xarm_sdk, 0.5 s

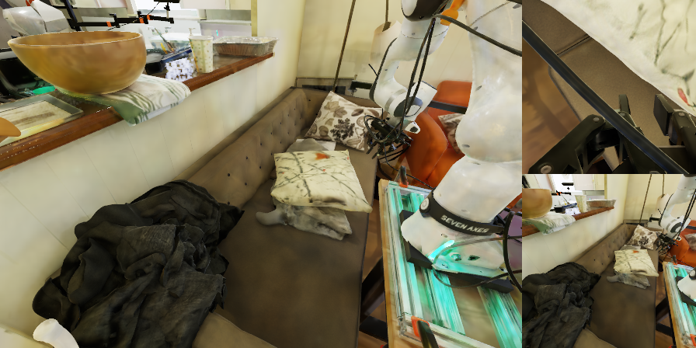R 115 -507 257, 25 -3 -97, 82 -52 23, 30. Camera 310 481 802, 28 -73 -63, -93 -37 2
arm.set_servo_cartesian([115.1, -506.5, 256.5, 166.9, -6.0, 58.8])
arm.set_gripper_position(287)

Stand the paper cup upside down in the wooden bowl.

arm.set_servo_cartesian([181.7, -457.9, 362.8, 170.3, -14.5, 43.0])
arm.set_gripper_position(674)
